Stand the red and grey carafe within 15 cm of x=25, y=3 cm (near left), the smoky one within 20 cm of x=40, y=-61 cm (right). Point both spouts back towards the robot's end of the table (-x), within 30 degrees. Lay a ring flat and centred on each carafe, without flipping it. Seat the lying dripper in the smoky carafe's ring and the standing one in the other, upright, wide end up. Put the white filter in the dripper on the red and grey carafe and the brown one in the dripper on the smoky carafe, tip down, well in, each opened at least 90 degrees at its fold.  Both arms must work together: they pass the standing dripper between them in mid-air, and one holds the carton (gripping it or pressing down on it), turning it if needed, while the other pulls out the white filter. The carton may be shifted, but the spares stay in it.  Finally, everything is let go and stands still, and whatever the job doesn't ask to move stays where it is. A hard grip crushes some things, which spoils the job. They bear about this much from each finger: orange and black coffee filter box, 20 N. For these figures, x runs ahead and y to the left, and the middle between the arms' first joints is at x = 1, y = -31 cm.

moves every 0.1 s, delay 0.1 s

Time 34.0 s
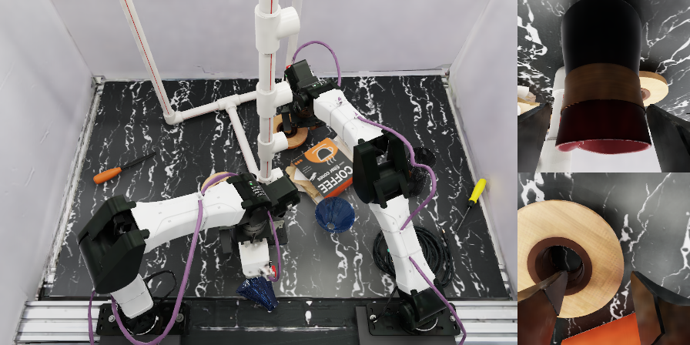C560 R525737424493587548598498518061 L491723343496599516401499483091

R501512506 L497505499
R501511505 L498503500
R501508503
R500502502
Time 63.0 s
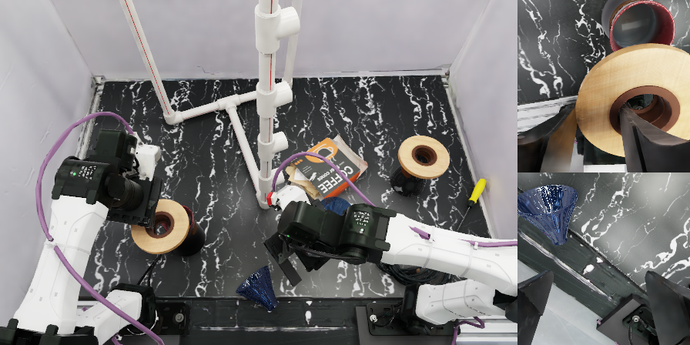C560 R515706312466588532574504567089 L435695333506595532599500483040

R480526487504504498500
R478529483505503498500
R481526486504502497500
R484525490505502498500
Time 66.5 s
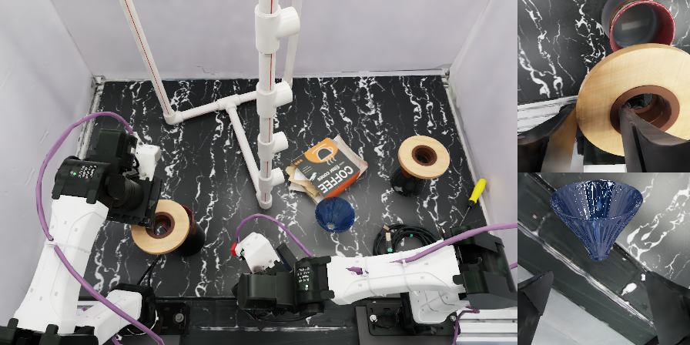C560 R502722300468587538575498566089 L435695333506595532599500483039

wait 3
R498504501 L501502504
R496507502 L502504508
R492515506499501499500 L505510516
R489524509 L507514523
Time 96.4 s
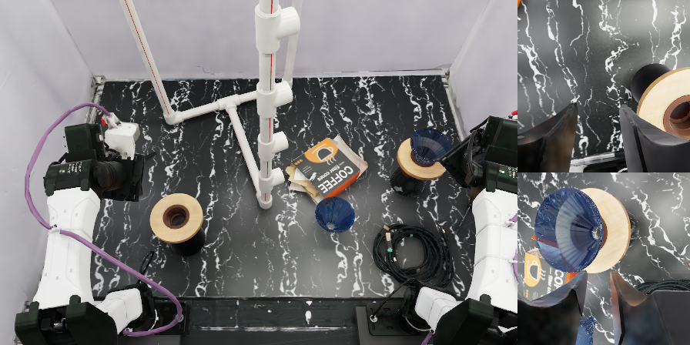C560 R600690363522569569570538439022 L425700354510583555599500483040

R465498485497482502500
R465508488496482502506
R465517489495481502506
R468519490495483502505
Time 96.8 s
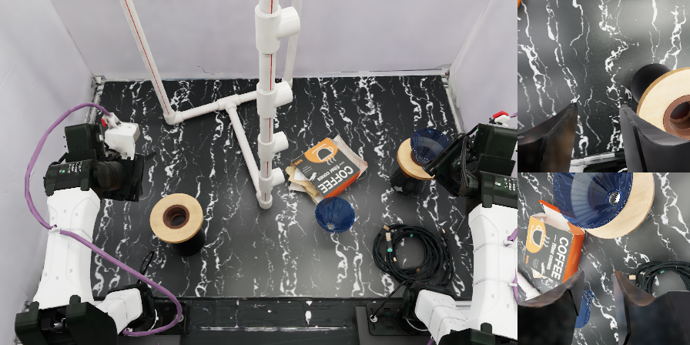C560 R589690357509571570580537452032 L425700354510583555599500483040

R466524489495481503507
R466525490495481503506
R469522492496482502500
R467522493497481502500
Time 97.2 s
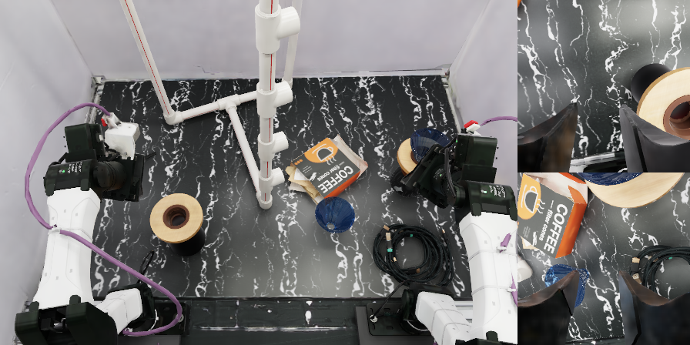C560 R579698353496576565586536464038 L425700354510583555599500483040

R467522494498481503500
R470520495499483503500
R469520495499482503500
R470517498500483503500
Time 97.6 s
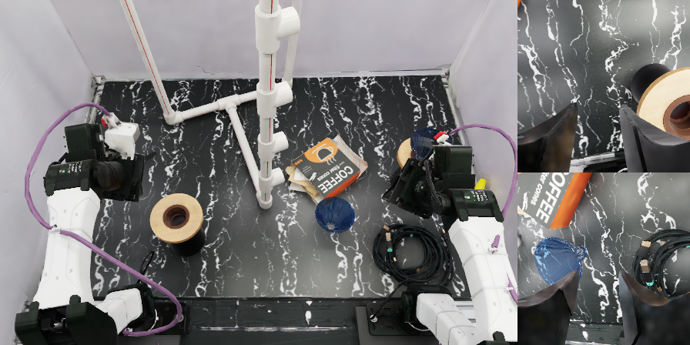C560 R571706348485580558590535475038 L425700354510583555599500483040

R471516498501483503500
R478510501501487503500
R481508502501489503500
R483506503502490503500
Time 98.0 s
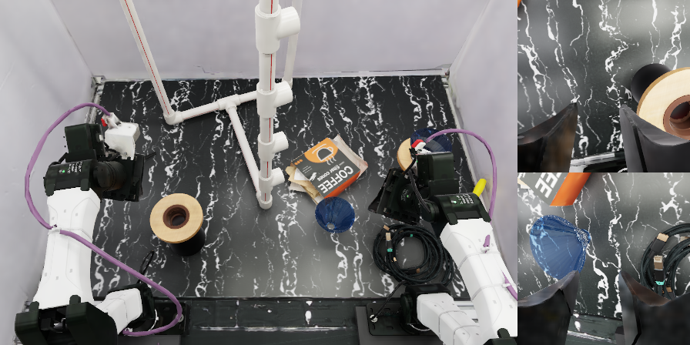C560 R565711346477581554592536486038 L425700354510583555599500483040

R482509501501490503500
R484510500500491503500
R486507502500492503500
R487505504500493503500
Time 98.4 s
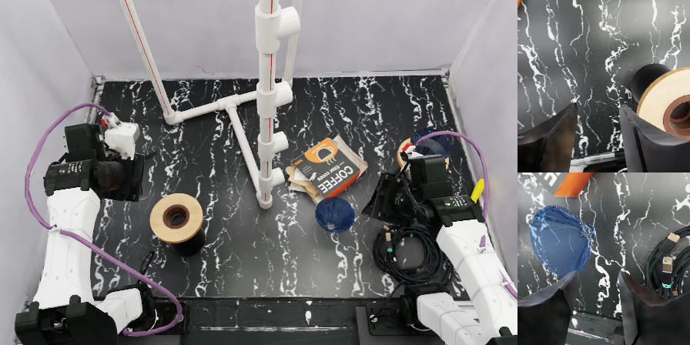C560 R561714345472581552593537492038 L425700354510583555599500483040

R488504503500493502500
R487505502500493502500
R487506501500493502500
R489505502500494503500
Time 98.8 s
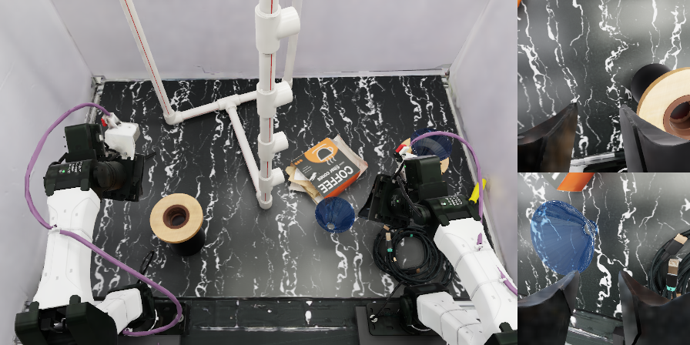C560 R559716344470581550593537496038 L425700354510583555599500483040

R492503503500496503500
R493501504501497503500
R494500504501497502500
R494500504501497502500
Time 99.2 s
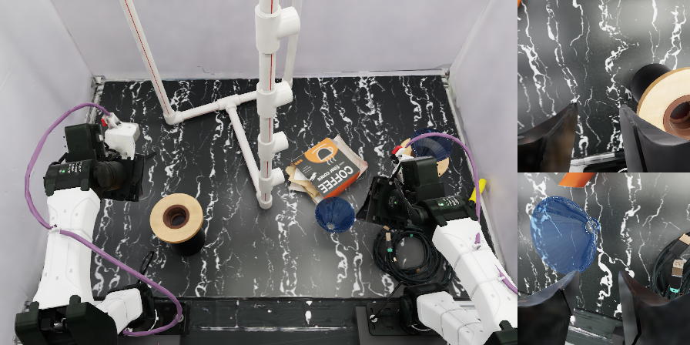C560 R558717344469581549593537497038 L425700354510583555599500483040

R494499504501497502500
R495500504501497502500
R496500503
R498499502
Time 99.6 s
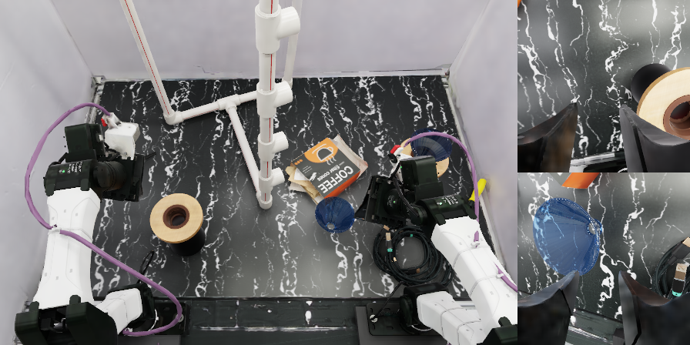C560 R557717345467581549592539499038 L425700354510583555599500483040

hold
hold
hold
hold
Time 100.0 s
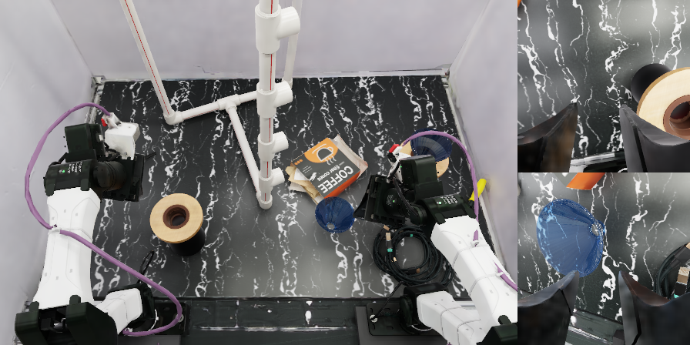C560 R557716345466580549592539500038 L425700354510583555599500483040

R499504502
R498508504
R495515506
R494519507
R493519508
R496512508501503500500
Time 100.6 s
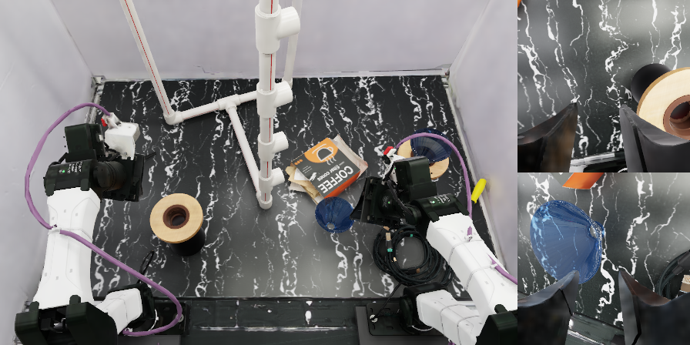C560 R555722346464581547592539502038 L425700354510583555599500483040

R497508509502504500500
R497506508502504500500
R497508507501504500500
R498510506500504500500
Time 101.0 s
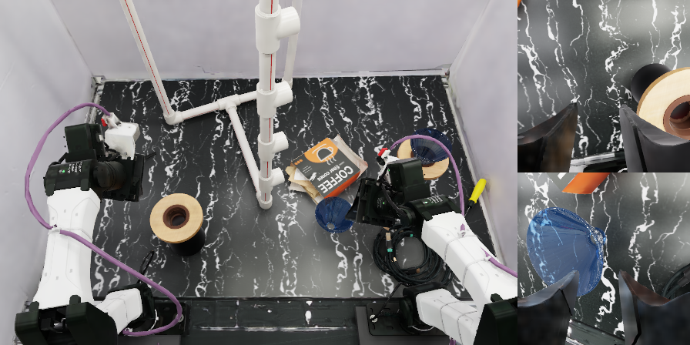C560 R553724347464580548592540504038 L425700354510583555599500483040

R499509505500504500500
R499508505500504500500
R499507505500504500500
R499505504500504499500
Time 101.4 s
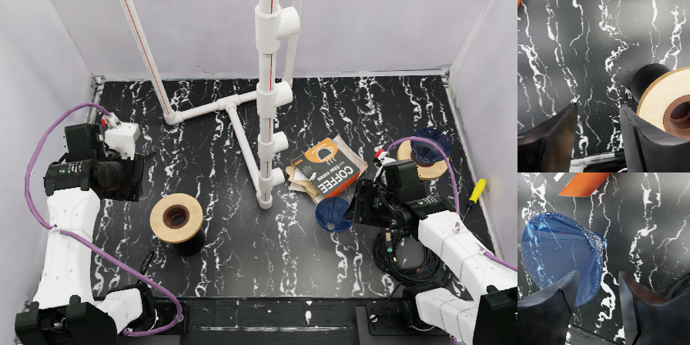C560 R552727348463580548592540503038 L425700354510583555599500483040

R501503503500504499500
R501502502500504499500
R502502502500504500500
R503502501500504500500
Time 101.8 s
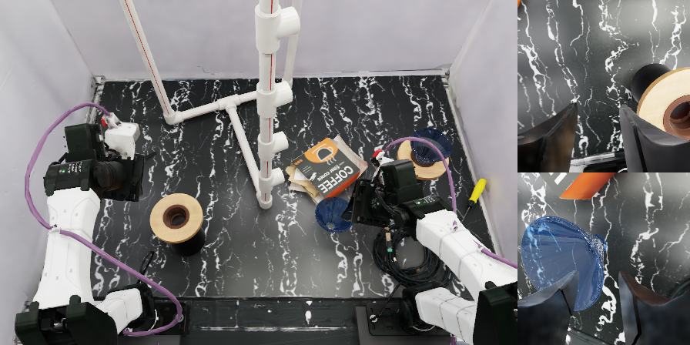C560 R552727349464580548592540503038 L425700354510583555599500483040

R503502501500504499500
R502501501500504499500
R502499502
R501499501
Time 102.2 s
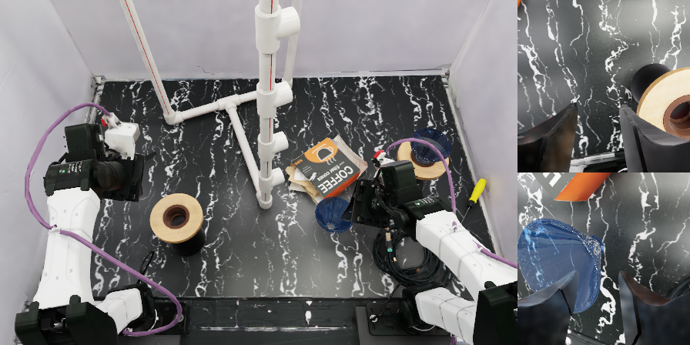C560 R552728349466580549592539501038 L425700354510583555599500483040

hold
R500499500500500500462
R500499500500499500462
R500499500500499501474
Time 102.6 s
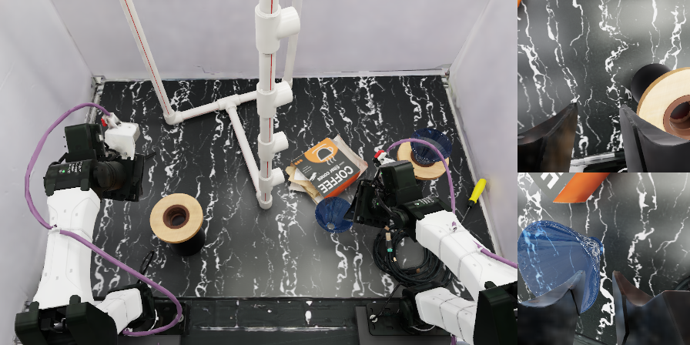C560 R552728349466580549592539499005 L425700354510583555599500483040

hold
hold
hold
hold
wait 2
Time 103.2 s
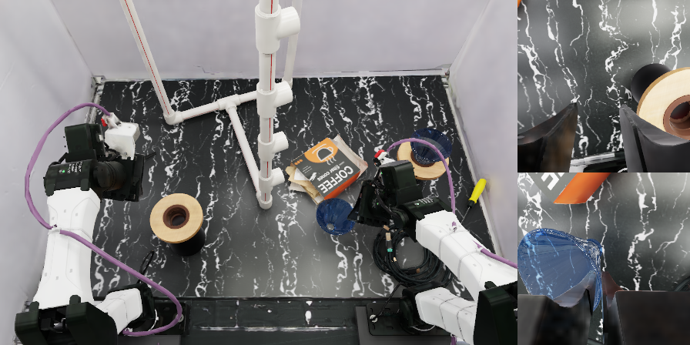C560 R552728349466580549592539500004 L425700354510583555599500483040

hold
R499496499 L503498497
R499492499 L506497494
R499482499 L513495487
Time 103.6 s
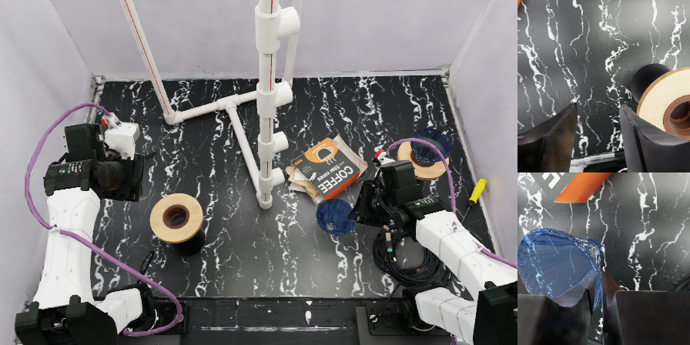C560 R552728349466580549592539500004 L425700354510583555599500483040

R499471500 L519492480
R491460499501499500496 L527490472
R483454499503498500496 L530491466
R471460492502496500496 L532494467497497498500
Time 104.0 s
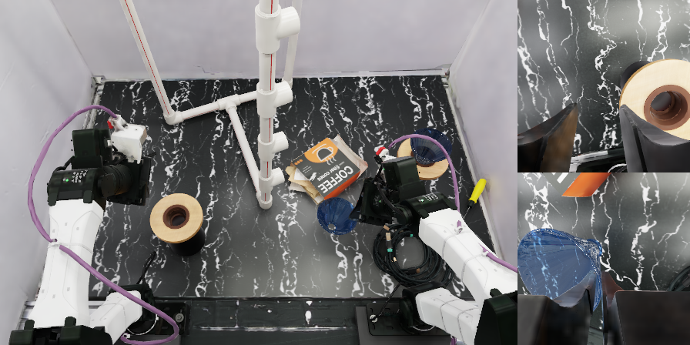C560 R551720348465580548592539502004 L432696349512581558598500480040

R464469485500496500496 L532497470496496497500
R469478486498498500496 L525499477496495497500
R469480487499500500496 L528501483497494496500
R467480489500501500496 L531500487498493494500
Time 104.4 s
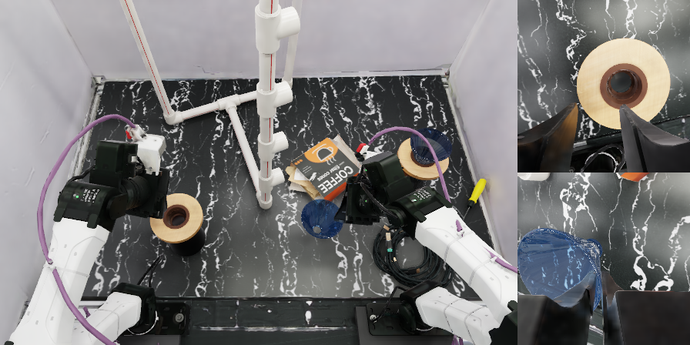C560 R541714342460580544591539511004 L442694343516581556597497478040

R464480490501501500496 L535499489500494493500
R464482491501501500496 L537499492501493491500
R469484494501502500496 L538499495502492490500
R471485496502503500496 L541499498503492489500
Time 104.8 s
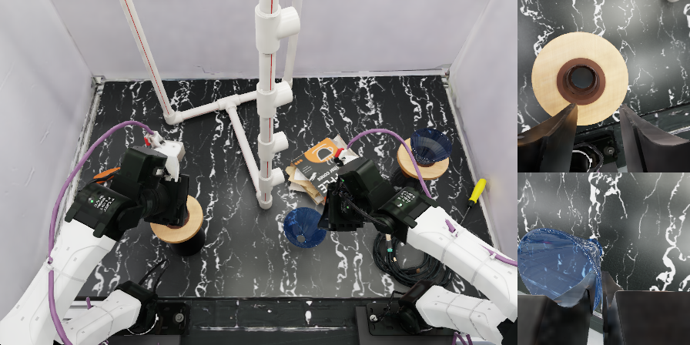C560 R530711337457581540590539518004 L454694338522581555597490477040

R477486499502504501496 L544499499503491489500
R481486501502504501496 L545500501503491489500
R485487504502505501496 L545500501504491489500
R490488506503505501496 L545499501504491488500
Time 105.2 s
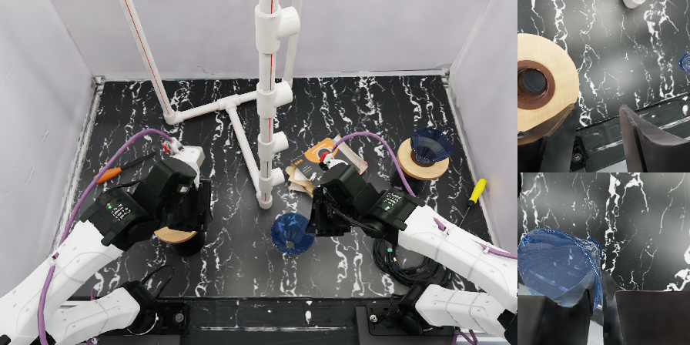C560 R523709334457582538590539519004 L470693335531577556595479477040

R492489507503505501496 L545499500504491488500
R495490506503505501496 L542497500505491488500
R495490507503505501496 L531497503505491490500
R495490507503504501496 L526498504505492492500
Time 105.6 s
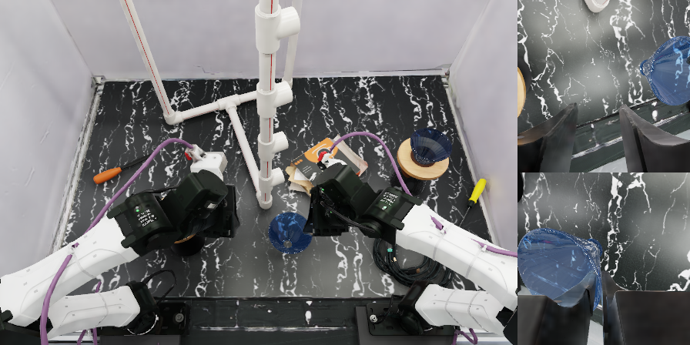C560 R522709333458582539591538518004 L483694332537573558593470479040

R495490507503504501496 L522499504504492493500
R496490506502503501496 L521500503504494494500
R497494505502503501496 L520500501504495495500
R499498502 L516500502504495496500
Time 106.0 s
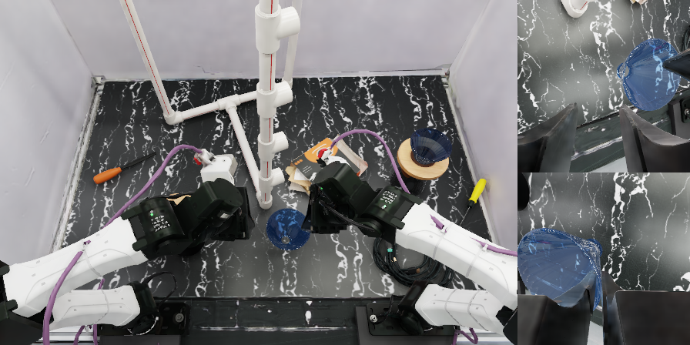C560 R521706335458580542591539517004 L490693331539570560592464482040

L512501503503495497500
L510501503503496498500
L509501503503496498500
L510500502503497498500
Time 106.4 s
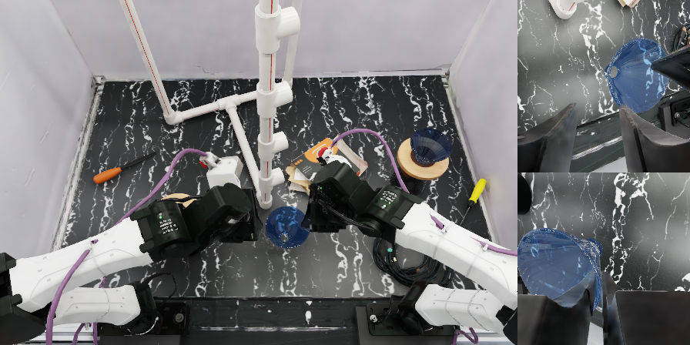C560 R521706335458580543591539516004 L493693330540568561591462483040

L510500502503497498500
L508500503503497499500
L505500503503497499500
L503499503503497499500
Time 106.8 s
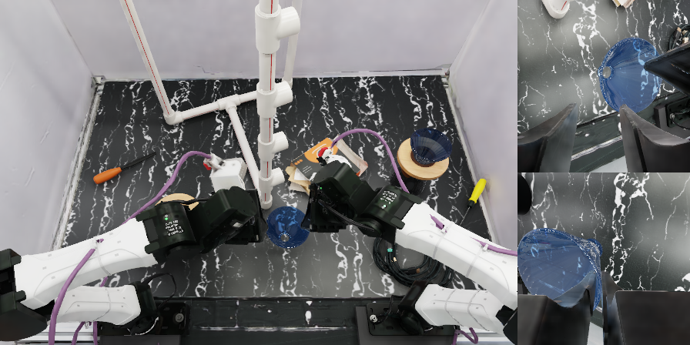C560 R521706335458580543591539516004 L495694330541568561590461483040

L501499504503497499500
L501499503503498500500
L500500503503498500500
L500500503503498501500
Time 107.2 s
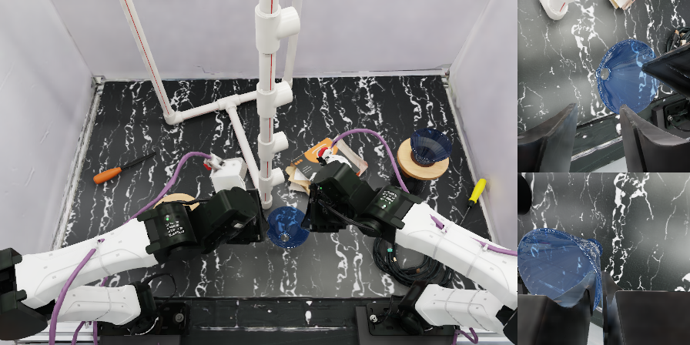C560 R521706335458580543591539516004 L496693330541567562590460484040

L500501502
L499502502
L500502501
L500502500
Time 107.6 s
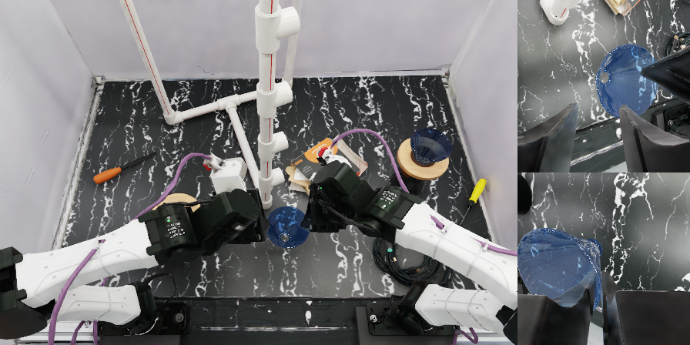C560 R521706335458580543591539516004 L496693331540565564591460484040

hold
hold
hold
hold
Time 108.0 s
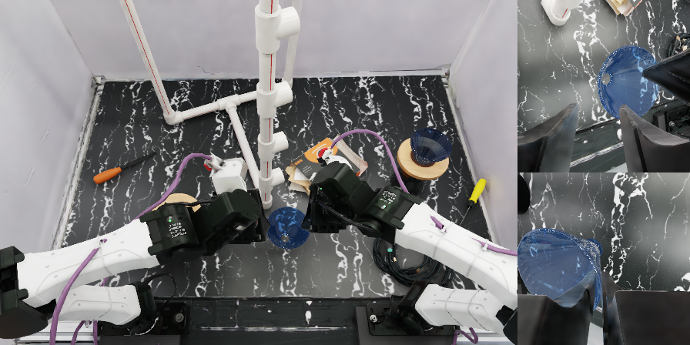C560 R521707335459580543591538516004 L496693331539566565591461485040

hold
L501504500
L502507500
L505515502501501500500
L508520504
L508515504
L510512506
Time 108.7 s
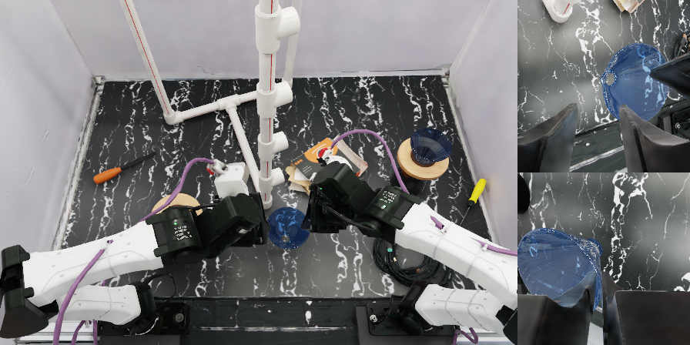C560 R521707335459580543591538516004 L496700331538567564592463485040

L511508507502501497500
L510509507502501498500
L508509506
L507506506
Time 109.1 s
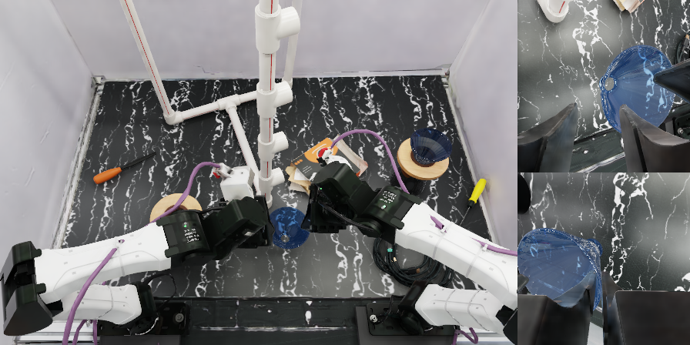C560 R521707335458580543591539516004 L499703332539566564591462485040

L506504506
L505505506
L505506505
L504506505
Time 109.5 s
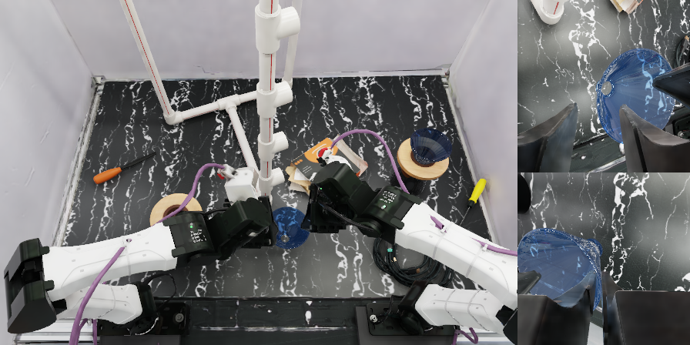C560 R521707335458580543591539516004 L501705333540565565591461484040

L503505505
L502503505
L501501504
L500501504
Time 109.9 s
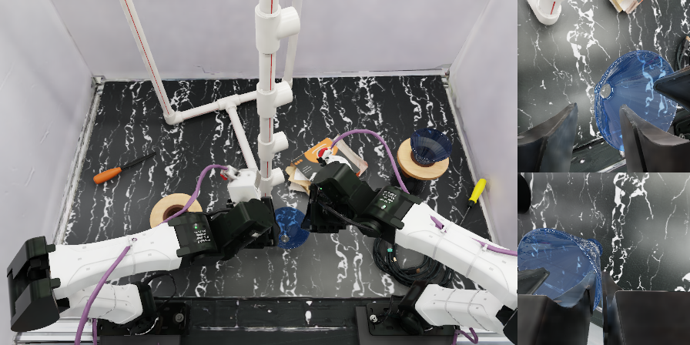C560 R521707335458580543591539516004 L502706333540565565590461484040

L499501503
L498501503
L498501503
L498501503
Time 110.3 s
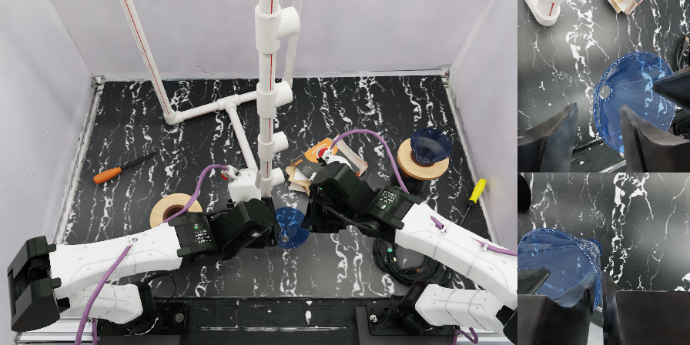C560 R521707335458580543591539516004 L502706334540565565591461484040

L499500501
hold
hold
hold
